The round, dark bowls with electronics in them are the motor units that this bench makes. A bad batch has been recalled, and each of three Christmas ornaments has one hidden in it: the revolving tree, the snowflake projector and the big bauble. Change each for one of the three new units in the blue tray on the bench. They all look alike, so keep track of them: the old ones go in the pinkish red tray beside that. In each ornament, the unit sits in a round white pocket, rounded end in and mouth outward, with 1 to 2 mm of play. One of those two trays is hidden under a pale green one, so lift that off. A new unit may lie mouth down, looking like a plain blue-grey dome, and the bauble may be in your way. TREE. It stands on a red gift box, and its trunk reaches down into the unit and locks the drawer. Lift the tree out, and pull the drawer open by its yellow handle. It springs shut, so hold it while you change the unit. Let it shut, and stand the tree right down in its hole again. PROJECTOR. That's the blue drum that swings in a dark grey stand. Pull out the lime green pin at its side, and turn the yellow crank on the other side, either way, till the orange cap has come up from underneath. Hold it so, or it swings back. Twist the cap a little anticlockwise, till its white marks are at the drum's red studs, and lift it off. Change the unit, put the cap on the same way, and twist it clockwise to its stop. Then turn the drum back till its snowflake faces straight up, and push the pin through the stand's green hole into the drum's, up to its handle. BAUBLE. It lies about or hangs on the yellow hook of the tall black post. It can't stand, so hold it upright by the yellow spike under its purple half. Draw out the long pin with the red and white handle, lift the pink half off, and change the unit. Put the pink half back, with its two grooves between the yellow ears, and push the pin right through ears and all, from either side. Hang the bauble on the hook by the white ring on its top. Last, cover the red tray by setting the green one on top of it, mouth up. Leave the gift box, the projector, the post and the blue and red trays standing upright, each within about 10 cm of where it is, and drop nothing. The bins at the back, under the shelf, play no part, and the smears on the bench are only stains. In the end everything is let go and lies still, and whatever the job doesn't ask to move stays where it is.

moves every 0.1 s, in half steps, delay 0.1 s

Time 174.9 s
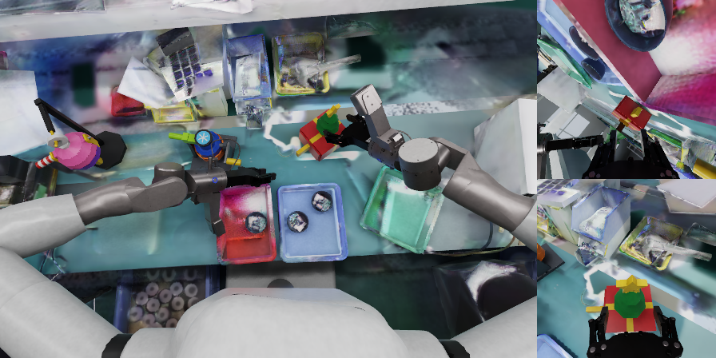C574 R543680337455565561581500559070e631612246 L500691307575560527436558550035e387615253

L523496516513510510500
L525498517514512513500
L527498521514514513500
L522496518511512509500
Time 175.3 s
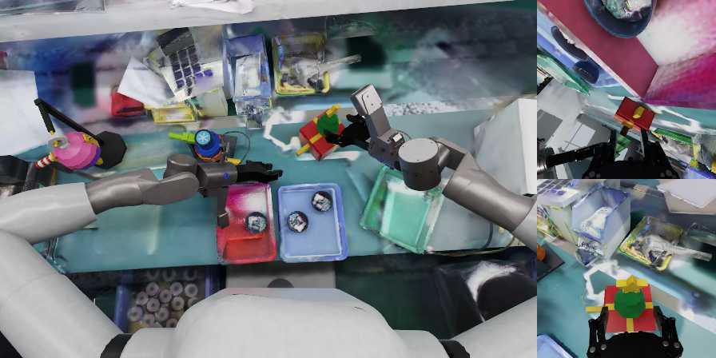C574 R543680337455565561581500559070e631612246 L504692309572564526435548560035e391615259

L521498519512510511500
L523500520513510514500
L527498521513512514500
L521498519512510511500
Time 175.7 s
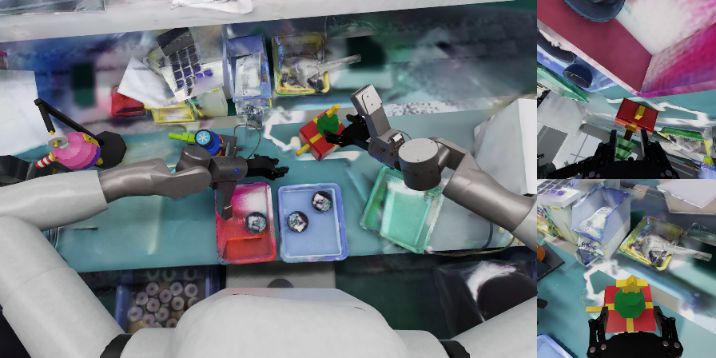C574 R543680337455565561581500559070e631612246 L508693313567569526436537568035e396614265

L520498521512510511500
L520502521510512515500
L522502522510512515500
L519500523511508513500
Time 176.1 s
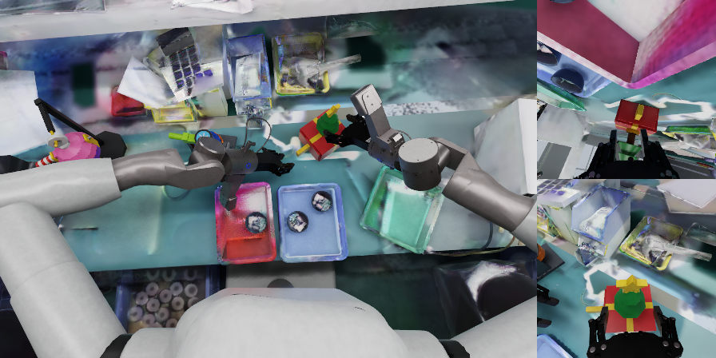C574 R543680337455565561581500559070e631612246 L512694316562574526438526574035e402612271

L516502521508506514500
L513504517505506515500
L513502517506506513500
L513502514506504510500
